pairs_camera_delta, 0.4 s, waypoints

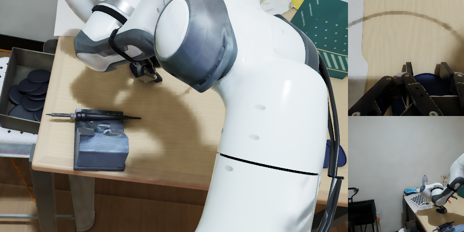R -44 -117 1102, 45 44 78, 3 86 -50, 43. Camera 867, 26 -51 -82

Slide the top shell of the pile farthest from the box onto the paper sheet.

position x=-62 y=+1 z=-2 rotation rx=+0.6 ry=-3.1 rz=-4.8 grip=-1
